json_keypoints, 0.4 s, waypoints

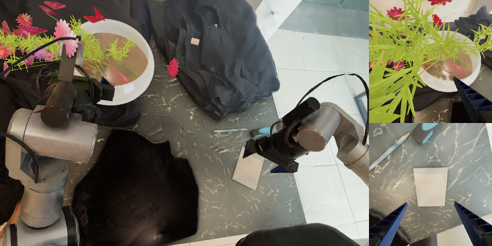R 333 -315 72, 0 0 -100, -50 -87 0, 103. L 540 221 221, 80 -12 -58, -14 -99 1, 103. Camera 161 196 851, 35 -31 -88, -12 -95 29
{"right": {"points": [333.6, -315.0, 191.8, 363.7, -262.0, 71.7, 302.6, -368.5, 72.0]}, "left": {"points": [444.0, 235.3, 290.8, 531.6, 159.9, 221.1, 549.2, 282.0, 220.3]}}

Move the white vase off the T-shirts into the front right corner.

{"right": {"points": [333.2, -316.6, 136.3, 363.5, -263.4, 16.2, 302.2, -370.2, 16.5]}}
